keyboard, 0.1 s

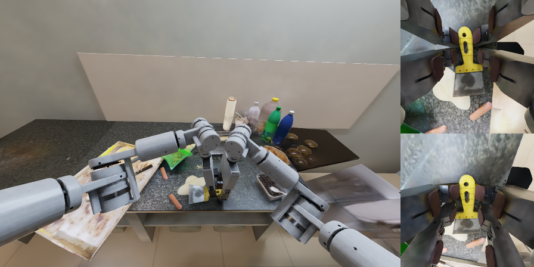R 142 752 434, -8 100 0, 1 0 -100, 29. L 102 727 431, 21 98 -1, -3 0 -100, 66. Base. Camera 760, 2 60 80, 100 -4 0

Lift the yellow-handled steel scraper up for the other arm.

R> x1 L> x6
